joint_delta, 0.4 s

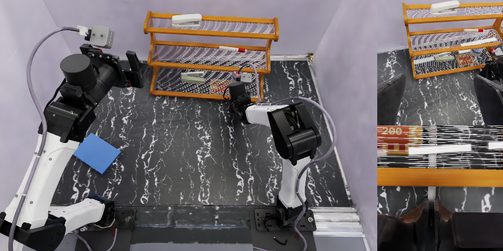R joints 21 115 64 9 20 17, 472 -183 19, 78 -9 -62, -11 -99 1, 9. L joints -21 64 84 -27 -1 -7, 324 176 428, 93 -34 -11, -33 -94 12, 92. Camera -189 4 946, 52 2 -86, 1 -100 -2

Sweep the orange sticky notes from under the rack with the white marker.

R501518535481472480491
